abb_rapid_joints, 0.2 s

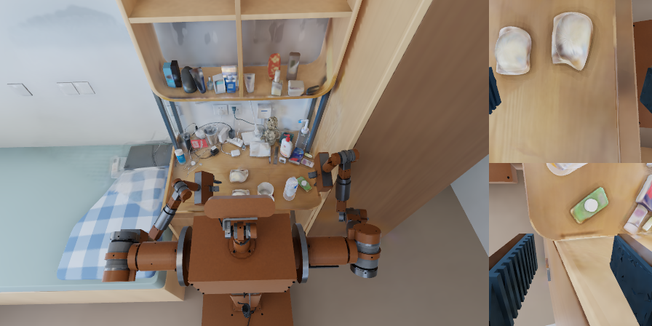R joints 136 -73 -91 -112 25 142 -78, 413 -359 263, 25 0 -97, 97 -1 25, 47. L joints -98 -86 129 -126 -21 96 45, 413 125 164, 27 -52 -81, -95 -1 -30, 88. Camera -191 -14 1339, 55 0 -83, -3 -100 -2
T_ROB_R: MoveAbsJ [135.7,-72.5,-91.1,-112.5,25.5,142.0,-77.7], vmax, fine, tool0;
T_ROB_R: g_MoveTo 47.0;
T_ROB_L: MoveAbsJ [-98.3,-86.4,128.9,-126.3,-20.5,95.9,44.8], vmax, fine, tool0;
T_ROB_L: g_MoveTo 87.9;

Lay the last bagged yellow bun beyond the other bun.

Stop;
